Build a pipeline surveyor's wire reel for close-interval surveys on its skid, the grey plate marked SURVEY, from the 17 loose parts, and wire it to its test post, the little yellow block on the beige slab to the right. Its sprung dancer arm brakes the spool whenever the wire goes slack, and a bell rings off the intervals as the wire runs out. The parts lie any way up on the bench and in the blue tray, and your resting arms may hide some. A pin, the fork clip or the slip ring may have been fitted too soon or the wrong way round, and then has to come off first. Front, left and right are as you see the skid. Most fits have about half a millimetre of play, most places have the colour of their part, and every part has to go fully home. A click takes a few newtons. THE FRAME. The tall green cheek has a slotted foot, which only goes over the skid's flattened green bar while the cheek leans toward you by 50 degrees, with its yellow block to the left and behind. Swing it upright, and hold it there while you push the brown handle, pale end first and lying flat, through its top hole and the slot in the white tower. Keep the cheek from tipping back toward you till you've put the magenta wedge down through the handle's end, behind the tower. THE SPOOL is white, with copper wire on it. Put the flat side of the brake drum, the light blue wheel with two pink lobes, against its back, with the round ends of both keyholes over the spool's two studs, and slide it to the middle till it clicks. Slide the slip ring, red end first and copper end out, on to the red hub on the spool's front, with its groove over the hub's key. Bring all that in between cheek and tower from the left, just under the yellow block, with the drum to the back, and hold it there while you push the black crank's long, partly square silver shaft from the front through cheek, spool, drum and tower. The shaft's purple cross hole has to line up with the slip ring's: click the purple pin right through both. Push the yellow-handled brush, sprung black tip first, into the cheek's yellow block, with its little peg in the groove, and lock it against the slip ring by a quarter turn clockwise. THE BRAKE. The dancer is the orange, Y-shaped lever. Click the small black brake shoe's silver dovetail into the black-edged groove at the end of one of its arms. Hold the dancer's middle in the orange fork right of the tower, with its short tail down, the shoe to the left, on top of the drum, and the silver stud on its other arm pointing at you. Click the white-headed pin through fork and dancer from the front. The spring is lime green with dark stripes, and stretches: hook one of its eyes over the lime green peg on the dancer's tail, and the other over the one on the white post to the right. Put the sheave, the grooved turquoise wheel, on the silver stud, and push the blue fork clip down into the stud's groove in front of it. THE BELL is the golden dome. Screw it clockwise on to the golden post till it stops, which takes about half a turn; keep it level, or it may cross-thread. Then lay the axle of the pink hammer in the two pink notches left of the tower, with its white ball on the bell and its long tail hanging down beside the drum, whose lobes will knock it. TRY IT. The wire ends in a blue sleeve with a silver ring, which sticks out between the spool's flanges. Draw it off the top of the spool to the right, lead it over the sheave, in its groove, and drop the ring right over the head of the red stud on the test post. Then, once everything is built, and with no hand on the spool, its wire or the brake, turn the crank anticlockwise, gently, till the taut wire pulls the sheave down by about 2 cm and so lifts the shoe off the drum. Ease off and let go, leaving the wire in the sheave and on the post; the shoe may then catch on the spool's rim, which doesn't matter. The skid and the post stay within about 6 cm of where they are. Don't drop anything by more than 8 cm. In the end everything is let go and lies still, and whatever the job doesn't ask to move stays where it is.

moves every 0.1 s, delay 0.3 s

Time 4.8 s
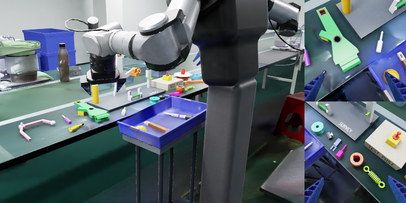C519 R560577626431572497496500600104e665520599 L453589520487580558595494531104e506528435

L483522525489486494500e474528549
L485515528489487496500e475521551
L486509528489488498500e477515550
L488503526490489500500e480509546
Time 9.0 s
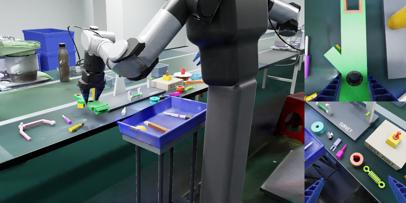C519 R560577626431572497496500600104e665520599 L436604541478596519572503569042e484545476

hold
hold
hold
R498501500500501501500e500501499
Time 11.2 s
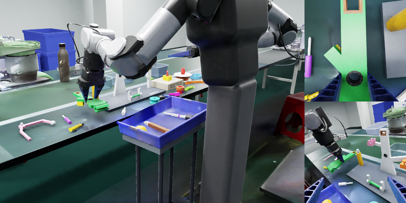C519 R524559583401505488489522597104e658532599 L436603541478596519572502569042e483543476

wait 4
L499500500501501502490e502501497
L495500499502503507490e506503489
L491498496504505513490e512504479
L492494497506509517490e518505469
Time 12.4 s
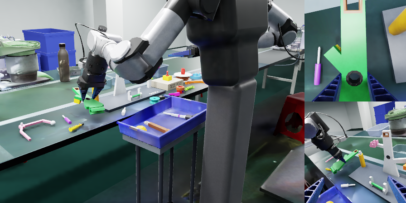C519 R523558582401503487488523597104e658533599 L432601541462588529577513562042e489545466

L532453512510518522490e532488461
L538452514509518519490e529487467
L539455514509516516490e525486472
L532463510507512512490e519487479
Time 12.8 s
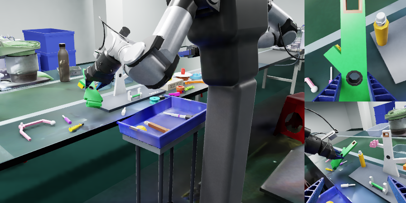C519 R523558582401503487488523597104e658533599 L438587544445565552582533547042e501543449

L521478506504508507490e512492488
L508489502502503503490e505497495
L501496499
L499497500
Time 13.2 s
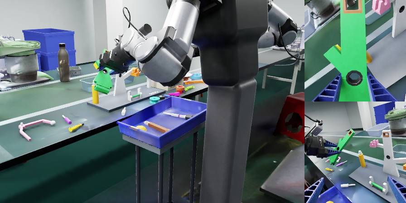C519 R523558582401503487488523597104e658533599 L453570550446546571583545533042e510538439

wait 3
L501500502e501501500
L506503507502503500490e503502501
L515508515505506498490e506505502
L522513519507507497490e509507503
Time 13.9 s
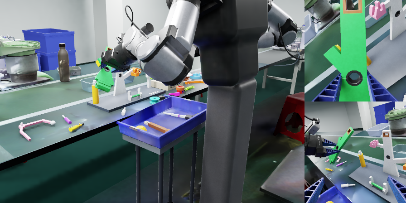C519 R523558582401503487488523597104e658533599 L453569550446545571582546533042e511538438

L529515524508508497490e511509504
L536516527510510497490e512511505
L544514529512512496490e514511506
L550512528513512496490e515511506
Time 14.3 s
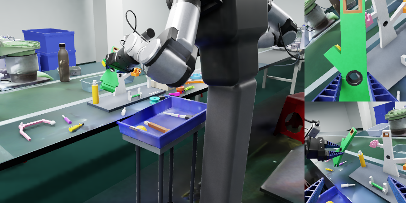C519 R523558582401503487488523597104e658533599 L460572556453540579586542530042e513540439

L555508527513512496490e515511507
L559506525513513495490e515511507
L558501521514513495490e515510507
L556497516514511495490e514509507
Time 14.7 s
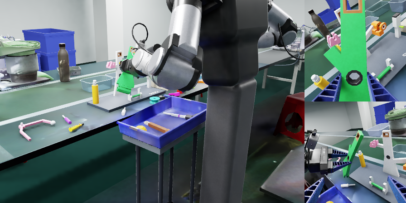C519 R523558582401503487488523597104e658533599 L481576570471523593593532520042e520545442

L551494513512509496490e514508507
L544494509510508497490e512506506
L534495506508506498490e508505504
L521498503505504498490e505503503
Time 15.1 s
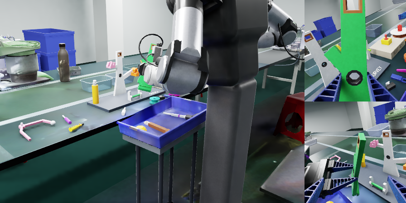C519 R523558582401503487488523597104e658533599 L504574578488505599597524510042e525548445

L509499501e502501501
hold
hold
hold
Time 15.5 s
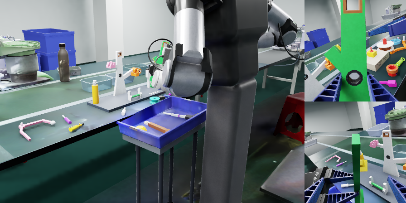C519 R523558582401503487488523597104e658533599 L513572579495497600598521506042e527550446

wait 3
R498500500500500500480
R496500500500500500480
R495500500500500500469
R495500500500501500479
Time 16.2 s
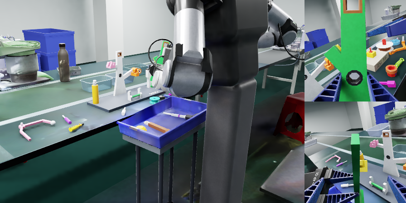C519 R523558582401504487488523597095e658533598 L513572579495497600598521506042e527550446

R495500501500501500469
R496501501500500500479
R495500500500500500473
R493501499500500500482
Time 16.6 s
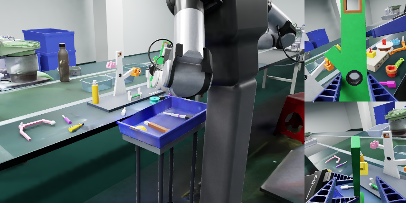C519 R521558582401503488489523597056e656536597 L513572579495497600598521506042e527550446

R492501499500500500491
R493502499
R494501499
R495501500
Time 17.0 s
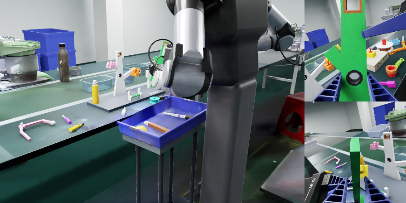C519 R518557582401503488489523597029e655538596 L513572579495497600598521506042e527550446

R496501500
R496502499
R496501499
R496501499
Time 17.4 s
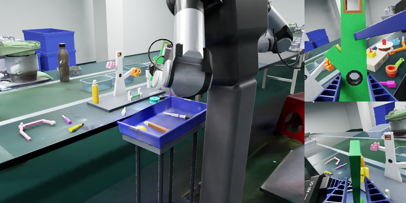C519 R516557581401503488489523597029e653541595 L513572579495497600598521506042e527550446

R496501500
R496502500
R498502500
R498502500
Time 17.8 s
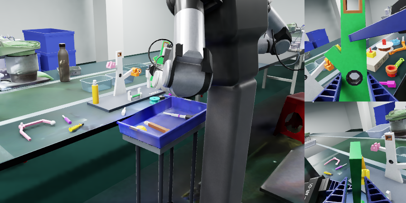C519 R514557581401503488489523597029e651543595 L513572579495497600598521506042e527550446

R497501499
R497501499
R497501499
R497502500
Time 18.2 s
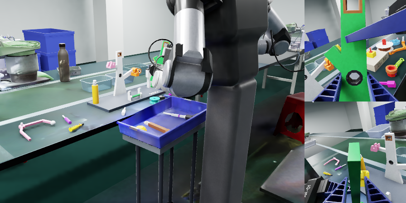C519 R513558581401503488489523597029e650544594 L513572579495497600598521506042e527550446

R497502499
R496501499
R497501499
R499501500500500500472
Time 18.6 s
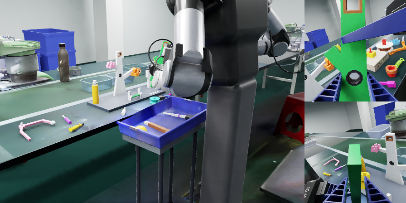C519 R512558581401503488489523597029e649545594 L513572579495497600598521506042e527550446

R500502500500500500472
R500501500500500500486
R500501500500500500489
R500501500500500500489
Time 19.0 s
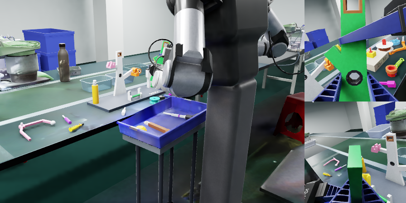C519 R511558581401503488489523597012e648546594 L513572579495497600598521506042e527550446

R500501500500500500489
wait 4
L500500500500500500515
L500500500500500500515
L500500500500500500512
hold
hold
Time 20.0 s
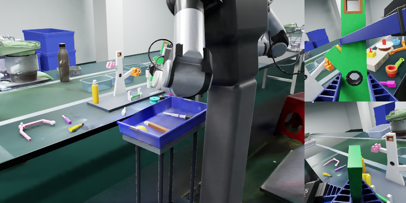C519 R511558581401503488489523597012e648546594 L513572579495497600598521506048e527550446

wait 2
L500501495
L500501490
L500500489
L499500490
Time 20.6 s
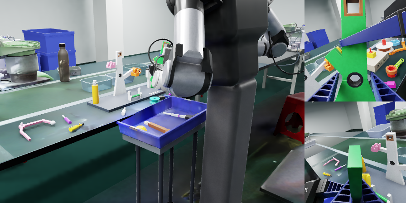C519 R511558581401503488489523597012e648546594 L514572579495497600598521506055e528549445

L499500491
L499500491
L499499493
L499499494
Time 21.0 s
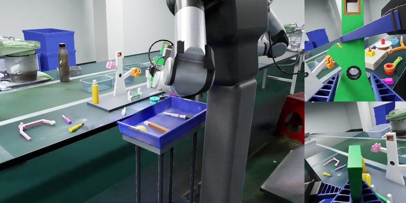C519 R511558581401503488489523597012e648546594 L514573575495497600598521506055e528547443

L499499494
L499500494
L499499495
L499499495
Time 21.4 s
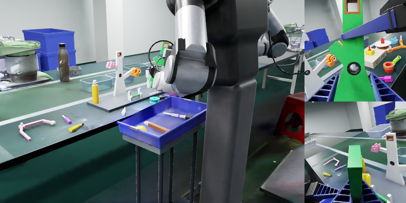C519 R511558581401503488489523597012e648546594 L514573572495497600598521506055e529546441

L499499496
L499500496
L499500496
L499500496
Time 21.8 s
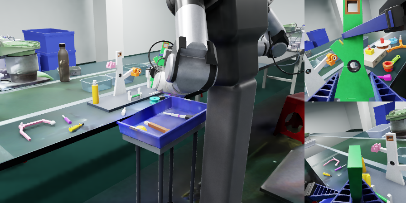C519 R511558581401503488489523597012e648546594 L514573570495497600598521506055e529544440

L499500496
L499500495
L499499496
L499499496
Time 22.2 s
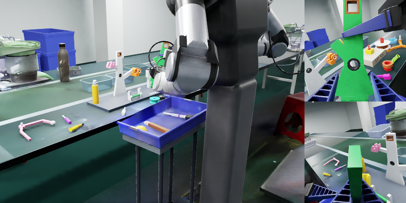C519 R511558581401503488489523597012e648546594 L514573569495497600598521506055e530544439

L499499496
L499500496
L499500497
L498500498
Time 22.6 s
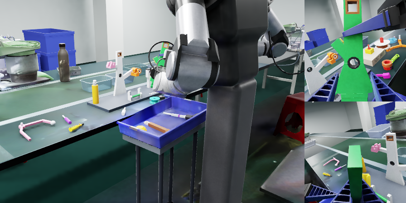C519 R511558581401503488489523597012e648546594 L514573568495497600598521506055e530543438

L498500498
hold
hold
hold
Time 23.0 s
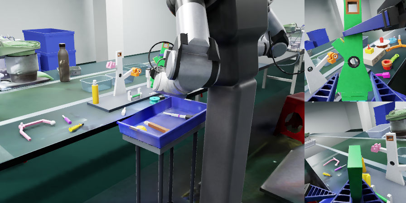C519 R511558581401503488489523597012e648546594 L514573567495497600598521506055e530542438

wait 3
Le500500500
L499502501500501499500e497501501
L497506501501502497500e494503503
L494509501501503497500e491504505
L492512501500503496500e489505505
L490513501500504495500e487505507
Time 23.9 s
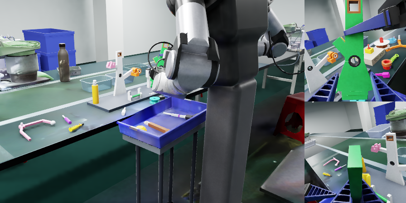C519 R511558581401503488489523597012e648546594 L514573567496497600598519505055e529542438

L489515501500505494500e485506508
L487517501499505494500e483506509
L485518500498506493500e481506510
L483518500498507492500e480506512
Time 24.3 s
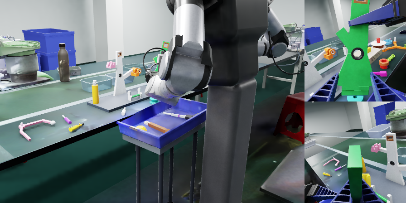C519 R511558581401503488489523597012e648546594 L510579567502496600600510499055e523545441

L481519500497507491500e479506513
L479519499496506490500e479505513
L478519498495506490500e479503513
L477519498494506490500e479503514
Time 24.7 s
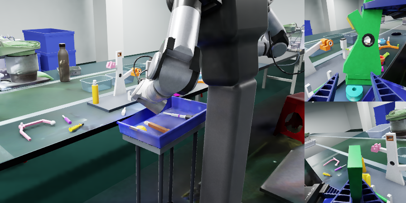C519 R511558581401503488489523597012e648546594 L505585567510498599600498490055e517547445

L476517497493505490500e480502514
L476515496492505490500e481500513
L476514496492504490500e481500513
L476512497492503491500e483499513
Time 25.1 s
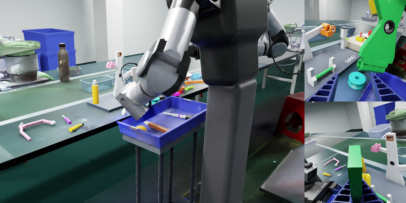C519 R511558581401503488489523597012e648546594 L495593566520504598596478482055e507548451

L478511496492502491500e485499512
L480508496493501492500e487499510
L483507496494501493500e489498509
L486505497495501494500e490499508
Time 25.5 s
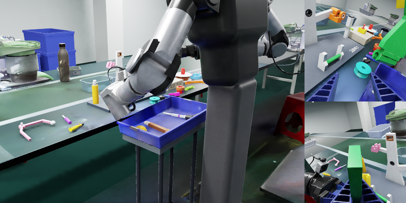C519 R511558581401503488489523597012e648546594 L486598564526512596590461481055e501548456

L489504498496501496500e493499506
L494502499497500498500e496499503
L497501500e499499501
hold
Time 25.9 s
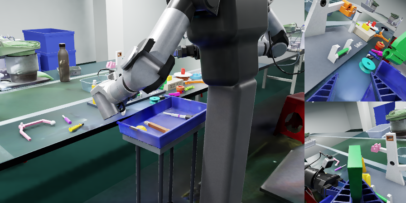C519 R511558581401503488489523597012e648546594 L481600562528516595586452482055e497547458

hold
hold
hold
R498501498502499500490e498501501
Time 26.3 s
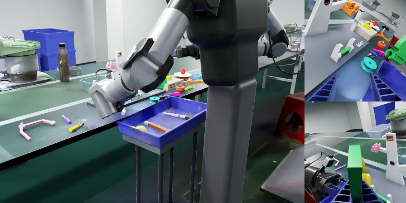C519 R511558581401503488489523597012e648546594 L480601562528517594585451484055e496547459

R493505494508497501490e492503508
R487512488516493503490e483504518
R483517481523489506490e475504526
R482523476530486507490e469502531
R485528472534484508490e465499532
R490532472536481509490e464495533
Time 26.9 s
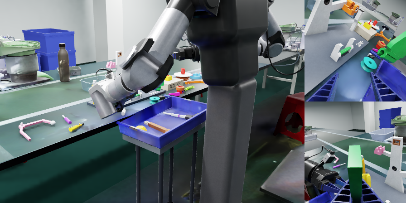C519 R507561577402501481482505598012e643547599 L480601562528517594585451484055e496547459

R496536475536480509490e464490533
R501538482534480509490e467488529
R505536488529481507490e472488523
R506530495523485505490e478488518
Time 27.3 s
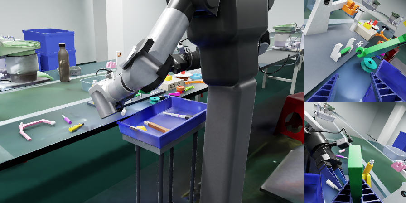C519 R502571566409503459462454580012e629546612 L480601562528517594585451483055e496547459

R504519499514491503490e487492510
R502508500506497501490e495497504
R501502500
hold
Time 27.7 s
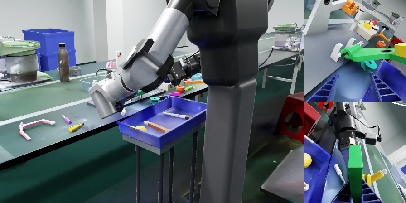C519 R504585562421515440452424544012e619541621 L480601562528517594585451484055e496547459

hold
hold
R499502501
R498503502
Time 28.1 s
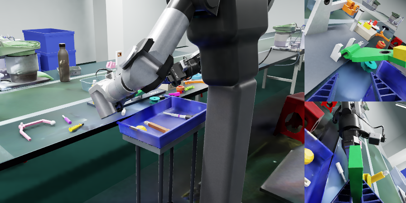C519 R504585562421515441453423543012e618541622 L480601562528517594585451484055e496547459

R497503502
R497502501
R497502501
R497502502
R497503502
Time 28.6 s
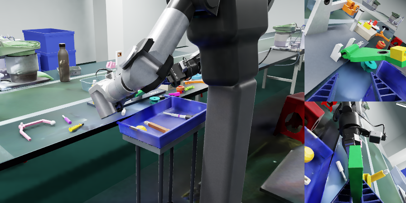C519 R504586562421516441453423543012e617541622 L480601562528517594585451484055e496547459

R497503502
R498502502
R498502502
R497502502
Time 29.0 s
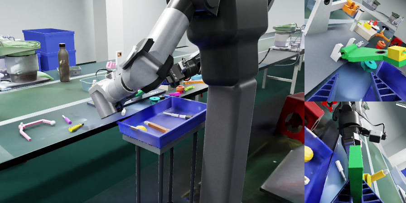C519 R503587563421515441453423543012e616541622 L480601562528517594585451484055e496547459

R497503502
R497502502
R498501501
hold
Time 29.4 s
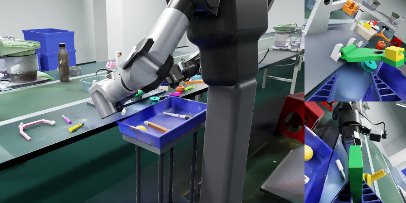C519 R502588563421515440452423543012e615541622 L480601562528517594585451484055e496547459

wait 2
R498501501
R498502502
R498502502
R498502502
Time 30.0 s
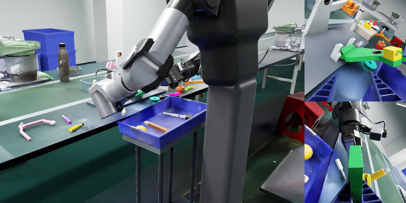C519 R502588564421516441452423543012e615542621 L480601562528517594585451484055e496547459

R498502502
R498502502
R499501501
hold
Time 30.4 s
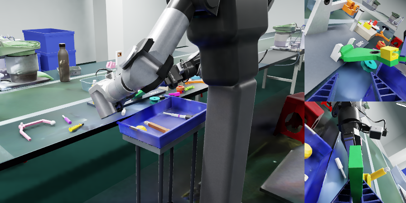C519 R501589565421515441452423543012e614542621 L480601562528517594585451484055e496547459

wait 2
R497496503497500496490
R494491505494500493490
R493490506494500492490
R495493505495500494490
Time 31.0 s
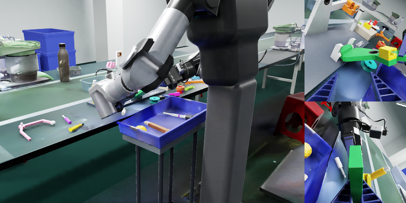C519 R500588565421516440451426545012e613541623 L480601562528517594585451484055e496547459

R494493506495500494490
R493492507494500493490
R492491507494499492490
R494493506495500494490
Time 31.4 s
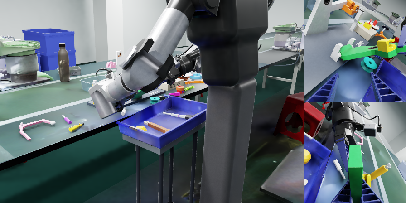C519 R498585567423518439444434551012e609536627 L480601562528517594585451484055e496547459

R494494506495500494490
R492493508494500493490
R491493509494500492490
R494495507495500494490
